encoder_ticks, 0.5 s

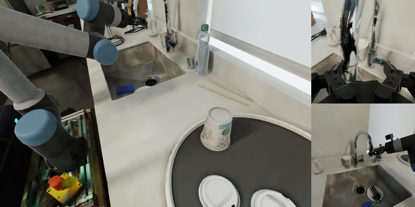R joints -171 -92 126 -185 -67 -12, 511 315 408, 73 51 -45, 57 -82 -1, 78. Camera 302 -478 627, 19 70 -69, 91 -38 -14
102,998,3487,-54,1289,1910,78

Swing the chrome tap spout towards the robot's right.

42,984,3495,-35,1340,1876,78
